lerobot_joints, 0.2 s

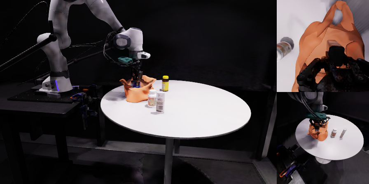R joints -6 19 5 -128 1 145 -38, 546 -9 95, -1 3 -100, -61 79 3, 39. Camera 755 -1176 446, -16 93 -33, 99 16 -1
{"j1.pos": -6.1, "j2.pos": 18.7, "j3.pos": 5.0, "j4.pos": -127.8, "j5.pos": 0.5, "j6.pos": 144.5, "j7.pos": -38.5, "grip.pos": 45}

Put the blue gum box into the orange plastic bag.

{"j1.pos": -5.2, "j2.pos": 19.7, "j3.pos": 4.2, "j4.pos": -129.1, "j5.pos": -1.0, "j6.pos": 147.7, "j7.pos": -36.7, "grip.pos": 0}
